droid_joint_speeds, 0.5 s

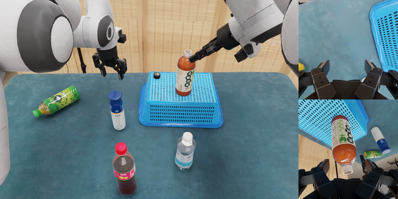R joints 6 6 -7 -121 56 129 44, 611 -150 295, 26 63 -73, -83 54 17, 73. L joints -7 32 2 -98 -3 133 -31, 679 175 143, 4 -3 -100, -31 -95 2, 69. Camera -81 -26 756, 71 5 -70, 5 -100 -1

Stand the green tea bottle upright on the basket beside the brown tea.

[0.20, 0.01, 0.04, 0.31, -0.96, -0.13, 1.30, 0.19, 0.27, -0.11, -0.04, -0.25, -0.04, 0.16, 0.68, 0.05]
